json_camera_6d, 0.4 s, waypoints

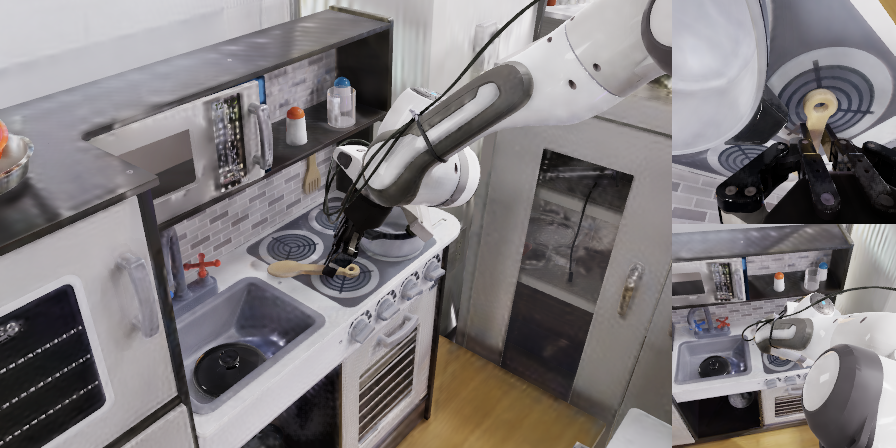R -9 71 1088, -43 75 50, -5 54 -84, 18. Camera 737, -1 -84 -54
{"arm": {"position": [-0.009, 0.071, 1.088], "rotation": [0.902, 0.388, 0.190, -0.053, 0.536, -0.843], "gripper": 0.018}}

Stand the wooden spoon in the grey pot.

{"arm": {"position": [0.042, -0.039, 1.042], "rotation": [0.895, 0.404, -0.191, -0.390, 0.498, -0.774], "gripper": 0.000}}
